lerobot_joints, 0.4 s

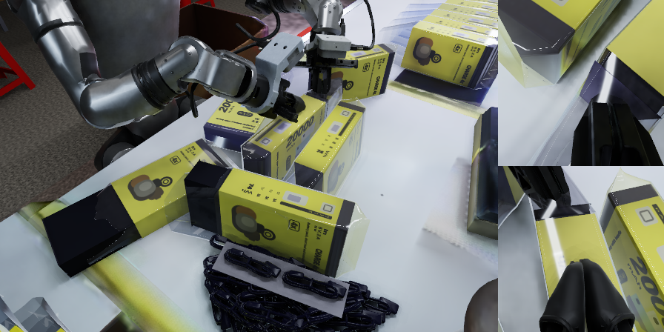R joints -53 -16 29 -3 -3 51 53, 318 63 110, 26 77 -59, 97 -23 12, 0. L joints -37 49 -15 0 -23 53 -49, 320 129 80, 37 -60 -71, -78 -62 12, 0. Camera 567 -354 446, -48 53 -70, 78 63 -5
{"right_j1.pos": -53.0, "right_j2.pos": -15.9, "right_j3.pos": 28.7, "right_j4.pos": -3.1, "right_j5.pos": -3.5, "right_j6.pos": 51.2, "right_j7.pos": 52.7, "right_grip.pos": 0, "left_j1.pos": -37.0, "left_j2.pos": 49.2, "left_j3.pos": -14.5, "left_j4.pos": -0.2, "left_j5.pos": -23.4, "left_j6.pos": 52.9, "left_j7.pos": -49.5, "left_grip.pos": 0}

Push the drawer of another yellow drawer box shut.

{"right_j1.pos": -51.2, "right_j2.pos": -15.9, "right_j3.pos": 30.1, "right_j4.pos": -2.4, "right_j5.pos": -3.5, "right_j6.pos": 53.1, "right_j7.pos": 52.9, "right_grip.pos": 0, "left_j1.pos": -38.0, "left_j2.pos": 46.4, "left_j3.pos": -15.2, "left_j4.pos": -2.6, "left_j5.pos": -24.4, "left_j6.pos": 54.9, "left_j7.pos": -48.6, "left_grip.pos": 0}
